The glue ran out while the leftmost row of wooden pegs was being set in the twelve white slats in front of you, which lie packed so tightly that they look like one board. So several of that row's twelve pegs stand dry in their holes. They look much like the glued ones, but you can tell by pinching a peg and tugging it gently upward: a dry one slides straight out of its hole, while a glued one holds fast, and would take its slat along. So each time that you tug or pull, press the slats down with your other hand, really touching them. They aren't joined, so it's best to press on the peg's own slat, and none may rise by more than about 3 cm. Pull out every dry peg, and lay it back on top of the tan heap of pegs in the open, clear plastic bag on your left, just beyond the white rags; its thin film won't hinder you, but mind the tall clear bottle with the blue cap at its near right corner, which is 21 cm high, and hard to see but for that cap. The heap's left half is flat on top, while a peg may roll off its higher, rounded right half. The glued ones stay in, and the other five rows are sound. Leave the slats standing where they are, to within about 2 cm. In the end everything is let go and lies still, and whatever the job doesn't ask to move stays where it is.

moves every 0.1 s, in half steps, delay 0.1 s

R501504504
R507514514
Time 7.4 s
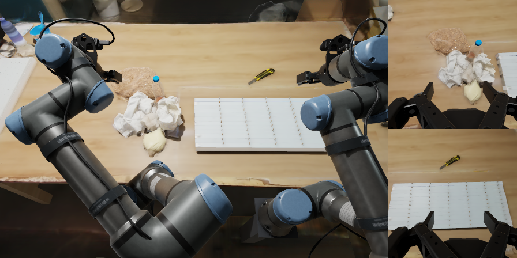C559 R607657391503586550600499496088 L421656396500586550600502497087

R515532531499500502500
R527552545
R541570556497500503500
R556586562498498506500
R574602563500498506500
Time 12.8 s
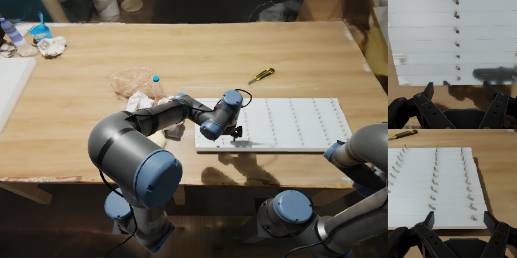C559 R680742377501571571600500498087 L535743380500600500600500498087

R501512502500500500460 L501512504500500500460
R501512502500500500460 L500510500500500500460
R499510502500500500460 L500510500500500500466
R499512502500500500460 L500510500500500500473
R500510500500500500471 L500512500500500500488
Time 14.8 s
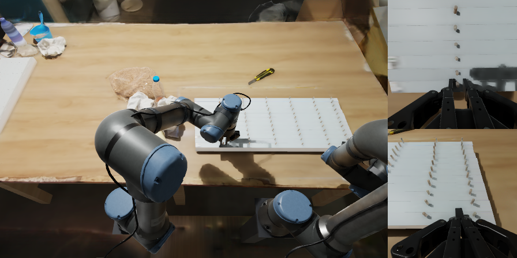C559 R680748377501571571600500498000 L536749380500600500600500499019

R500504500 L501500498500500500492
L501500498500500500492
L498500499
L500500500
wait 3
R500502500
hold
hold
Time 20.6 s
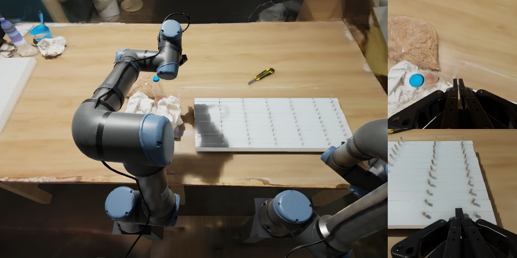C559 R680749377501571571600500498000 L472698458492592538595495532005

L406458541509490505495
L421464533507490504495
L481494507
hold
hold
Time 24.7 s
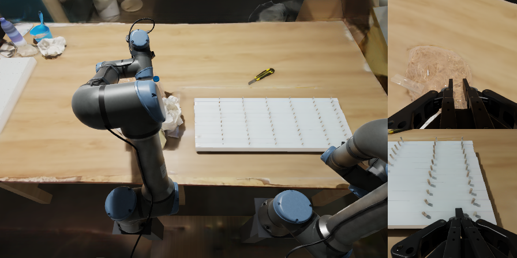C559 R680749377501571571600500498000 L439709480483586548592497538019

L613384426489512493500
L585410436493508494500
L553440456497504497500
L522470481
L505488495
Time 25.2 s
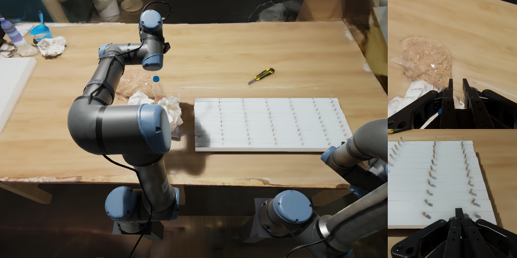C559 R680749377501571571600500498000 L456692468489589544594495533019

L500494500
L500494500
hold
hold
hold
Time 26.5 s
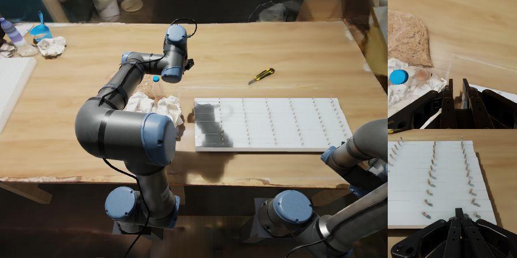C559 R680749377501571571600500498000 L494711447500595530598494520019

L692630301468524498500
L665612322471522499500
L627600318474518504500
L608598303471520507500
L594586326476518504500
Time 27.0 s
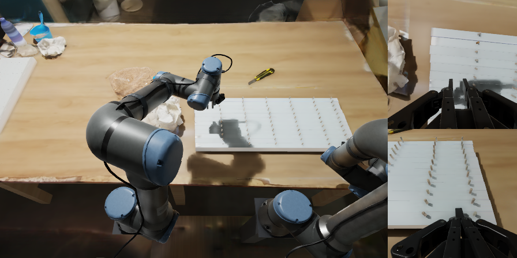C559 R680749377501571571600500498000 L528734405502600509600497504019

L553560369482512504500
L529540413489508503500
L525532428491506504500
L505512483
L499506498
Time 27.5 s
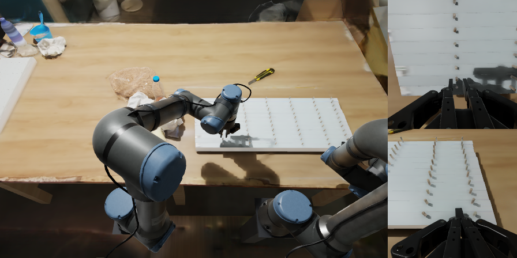C559 R680749377501571571600500498000 L536742386500600500600500498019

L499504498
L499504498
L499504498
L501504498
hold
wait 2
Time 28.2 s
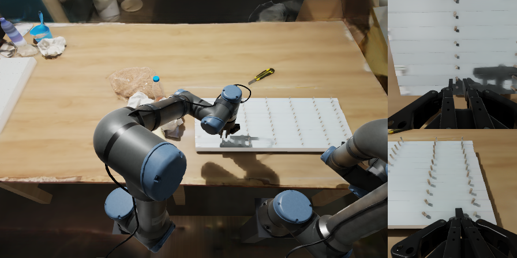C559 R680749377501571571600500498000 L536743386500600500600500498019

hold
R500498500 L499506502
R500494500 L499512502
R498494506 L500514500
R501494513 L500512500
R500498516 L500510500
R502498515 L500510500
R501500513 L498508499
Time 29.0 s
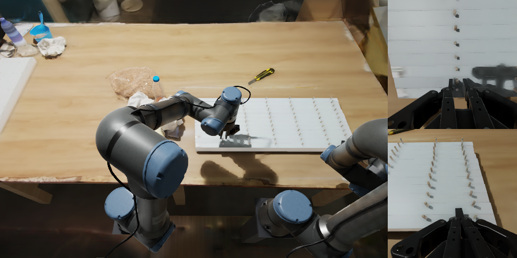C559 R680748379501571571600500498000 L536746386500600500600500498019

R501498513 L500506500
R499500512 L500506500
R501498513 L500506500
R501498511 L500504500
R502498509 L500504500
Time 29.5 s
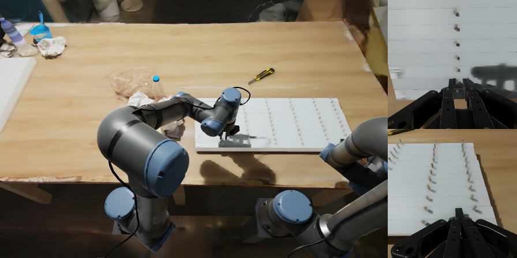C559 R680748381501571571600500498000 L536747386500600500600500498019

R500500508 L500504500
R500500508 L500504500
R500498508 L500504500
R500498506 L500504500
R500498506 L500504500
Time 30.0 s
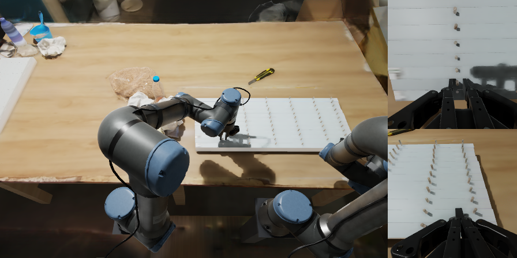C559 R680748383501571571600500498000 L536748386500600500600500498019

R500498508 L500504500
R500498508 L500504500
R500500506 L498506499
R501502502 L498506499
R501504502 L500504500
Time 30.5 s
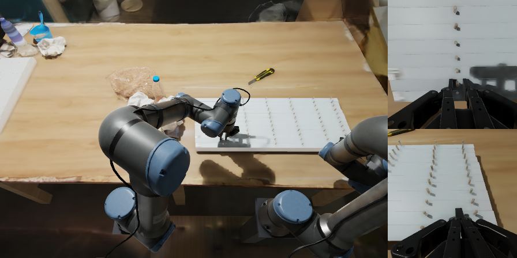C559 R680749383501571571600500498000 L536749386500600500600500498019

L500502500500500500492
R501502502 L500502500500500500492
L499500502500500500492
hold
hold
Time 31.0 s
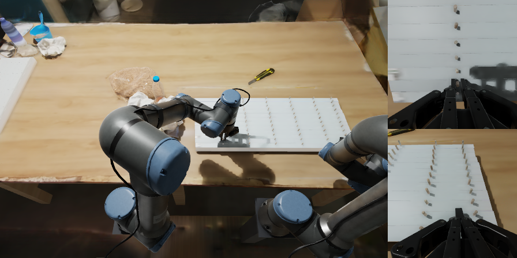C559 R680749384501570571600500498000 L536749386500600500600500498011

hold
L500500500500500500488
L500500500500500500488
L500498500500500500488
L500494500500500500493
L500490500500500500493
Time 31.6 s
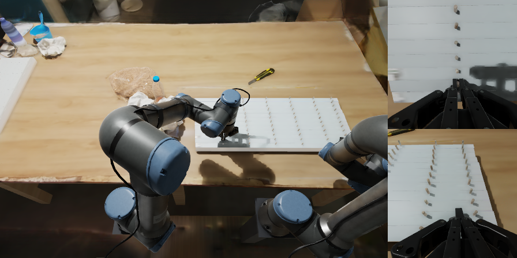C559 R680749384501570571600500498000 L536749386500600499600500498006

L500488500502500501493
L500490500
L499494502
L499496502
hold
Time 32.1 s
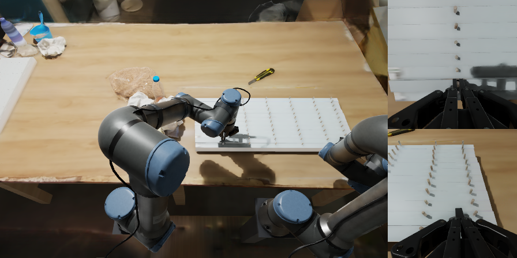C559 R680749384501570571600500498000 L536748386500600500600500498006

hold
hold
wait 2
L500504500500500500514
L500510500500500500513
R500500500 L500510500500500500513
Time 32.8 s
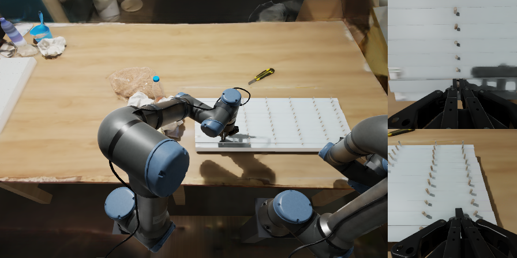C559 R680749384501570571600500498000 L536748386500600500600500498011

R500494500 L501510498
R498494506 L499506504
R499494512 L499504510
R500498516 L500504515
R502498515 L501504513
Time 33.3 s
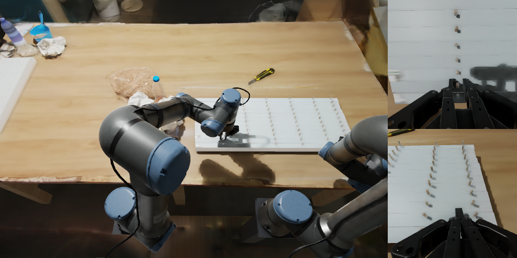C559 R680748385501571571600500498000 L536748387500600501600500498019

R501500513 L499504510
R501498513 L499504510
R501500513 L499504510
R501498511 L500504508
R500500508 L500504508
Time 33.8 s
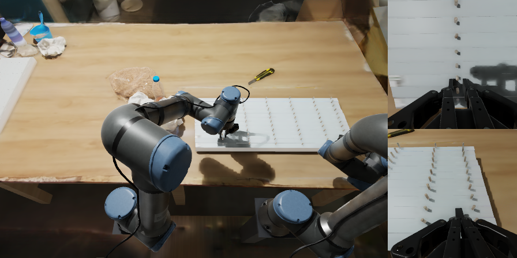C559 R680748387501571571600500498000 L536749390500600501600500498019

R500498508 L500504506
R499498510 L498504506
R500498508 L499504504
R500498508 L499504504
R502498507 L501504504
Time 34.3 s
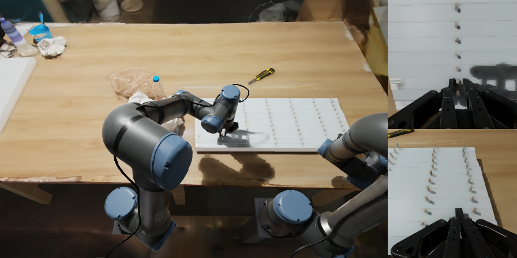C559 R680748388501571571600500498000 L535749392500600501600500498019

R502498509 L501504504
R500500506 L501504504
R500500508 L499504504
R500500506 L499504504
R501500504 L499504502
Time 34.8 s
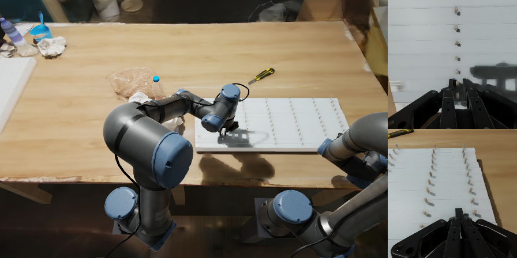C559 R680749390501571571600500498000 L535749393500600501600500498019

R499502502
hold
R499502502 L501504498498500499492
R499504502 L500502500498500499492
L500500500500500500492
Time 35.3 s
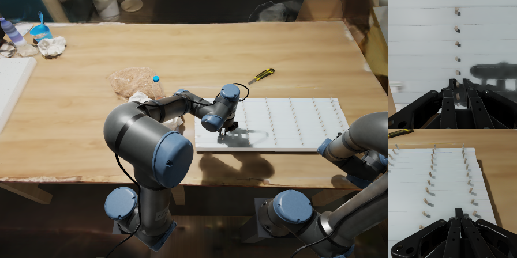C559 R680749390501571571600500498000 L535749393500600500600500499012

hold
hold
hold
hold
L501500498500500500488
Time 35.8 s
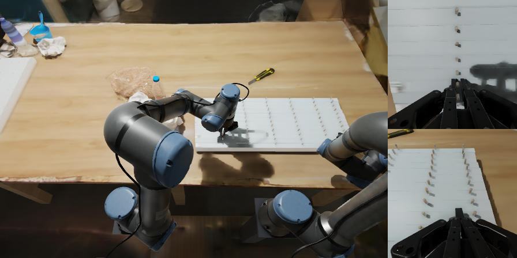C559 R680749390501570571600500498000 L535749393500600500600500498011

L500500500500500500488
L500496500500500500488
L500494500500500500495
L500490500500500500495
L500488500500500500495
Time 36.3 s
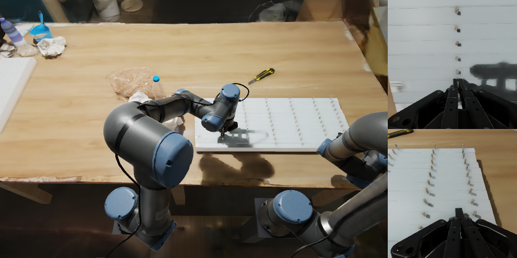C559 R680749390501570571600500498000 L535749393500600500600500498004

L499492502
L499496502
hold
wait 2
L499490502
L500482500
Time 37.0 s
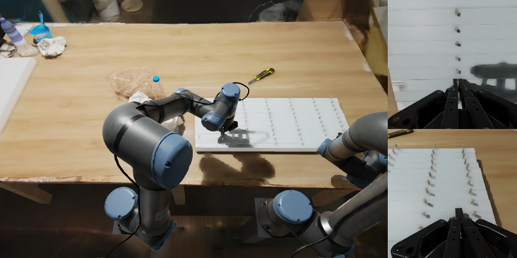C559 R680749390501570571600500498000 L535748393500600500600500498004

L500472500
L502468501
L502472501
L500472500
L500472500
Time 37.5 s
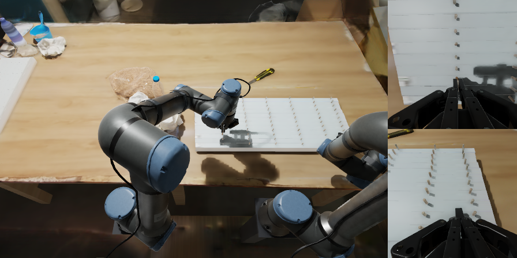C559 R680749390501570571600500498000 L535742393500600500600500498004

L500466500
L500472500
L500484500
L500494500
hold
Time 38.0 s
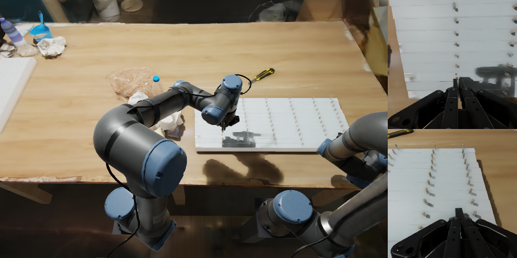C559 R680749390501570571600500498000 L535737393500600500600500498004

hold
L492492523502498499495
L461472583511492497495
L415442666522484494495
L354412730533476494495
L391434661522482495495
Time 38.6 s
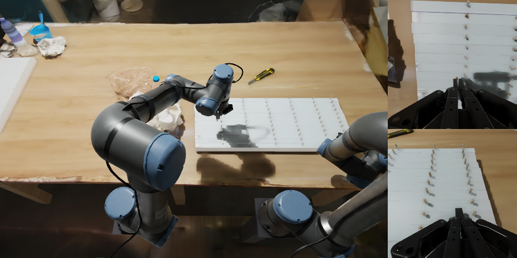C559 R680749390501570571600500498000 L522728418503599512600497507004

L354422668525480498495
L304402684531476500495
L323414660529478501495
L315416629526478505495
L298410614527478509495
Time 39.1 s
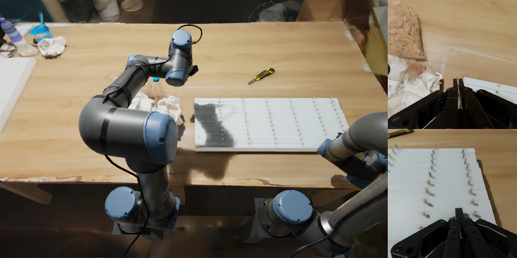C559 R680749390501570571600500498000 L487710452499595531597494522004

L321422597523480508495
L367442558517486507495
L410460536509492505495
L424466529507492504495
L484490506
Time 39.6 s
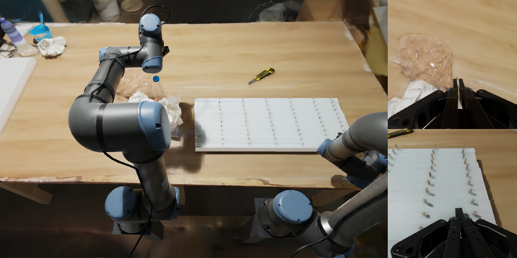C559 R680749390501570571600500498000 L454696468490590543594495533004

hold
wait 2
L494510507
L471530523504498501495
L438558546507494504495
L407586560509490506495
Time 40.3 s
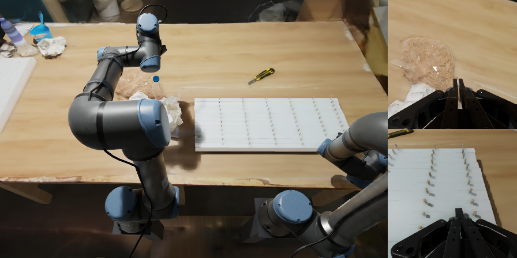C559 R680749390501570571600500498000 L450698471488589544594495534004

L383606566511488507495
L365622564513488507495
L356628553512486509495
L355628538510486509495
L364618522510486509495
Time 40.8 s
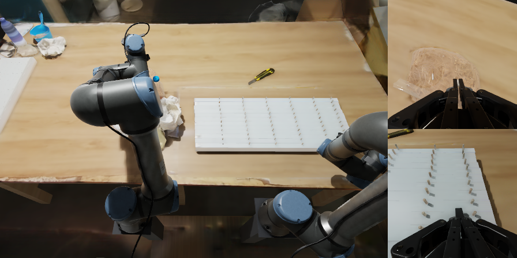C559 R680749390501570571600500498000 L422723485478583551590498543004

L381602510508488508495
L409580501506490508495
L443552497503494505495
L474526497
L494508498
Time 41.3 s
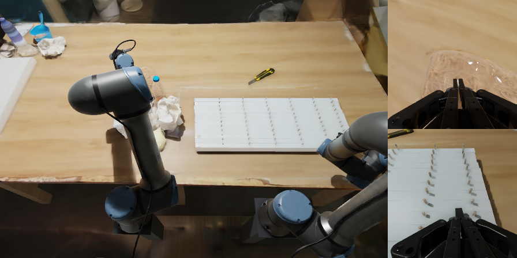C559 R680749390501570571600500498000 L400741487470579553587500549004

L498504499
hold
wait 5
L500500500500500500515
L500500500500500500515
L500500500500500500515
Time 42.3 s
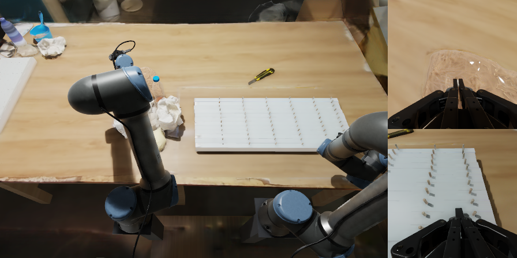C559 R680749390501570571600500498000 L400742487470579553587500549014

L500500500500500500505
hold
hold
L508494500
L531474502499504498500
L564444500495508495500
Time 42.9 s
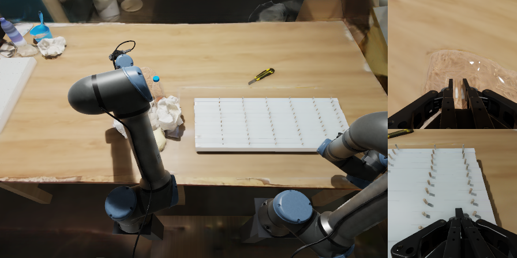C559 R680749390501570571600500498000 L402742487470580553587500549019

L596410498494510492500
L620388491492512492500
L634374478490512491500
L641368461488514491500
L638368448488514491500
